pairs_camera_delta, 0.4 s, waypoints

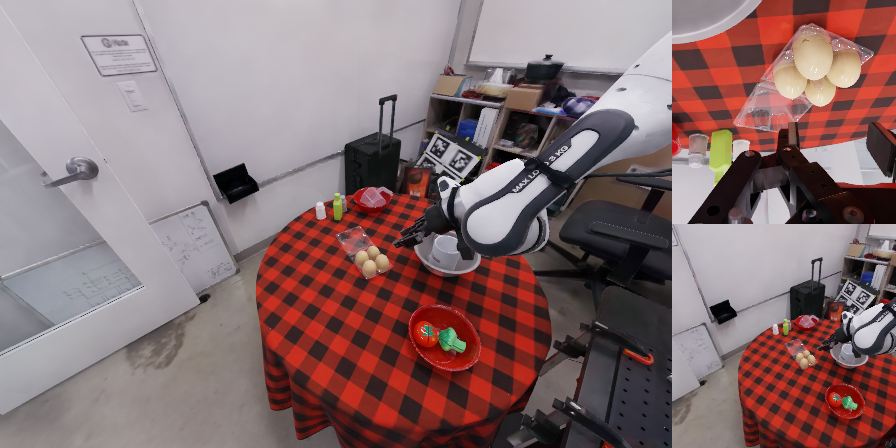R 185 42 704, -54 41 73, -56 47 -68, 54. Camera 642, -5 -78 -63

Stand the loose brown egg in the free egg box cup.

position x=-3 y=-3 z=-1 rotation rx=+0.3 ry=-0.5 rz=+0.8 grip=-1
